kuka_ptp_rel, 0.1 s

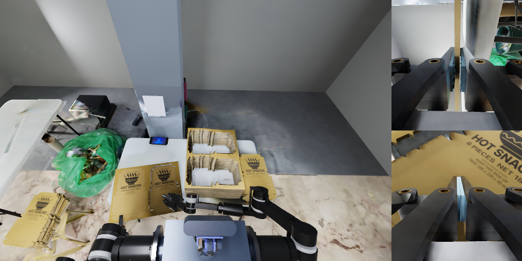R joints -45 110 -58 15 42 39, 347 258 25, 44 58 -69, 83 -56 6, 0. L joints 106 32 -86 -94 -109 117, 201 530 34, 98 21 -1, -1 2 -100, 5. Camera -46 56 1305, 63 -2 -78, 0 -100 3

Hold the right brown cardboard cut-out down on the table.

L: PTP_REL {A1 0.03, A2 -0.18, A3 -0.24, A4 0.03, A5 -0.03, A6 0.07}
L: GRIP(0.0)
